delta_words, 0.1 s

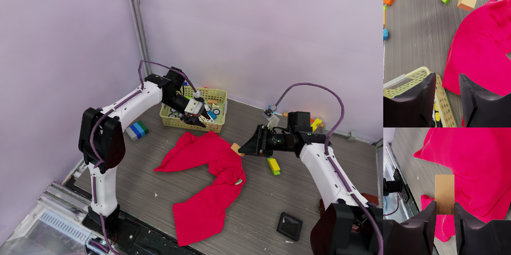R 187 650 363, -76 52 39, 63 74 23, 23. L 54 617 465, 86 42 -30, -46 36 -81, 32. Camera 803, 0 82 58, 100 0 0

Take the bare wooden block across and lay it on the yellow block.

R right 37 down 1 away 4 tipaway 9 cw 4 tipright 10 close 10 L left 9 down 14 away 40 tipnear 8 ccw 8 tipleft 2 close 1
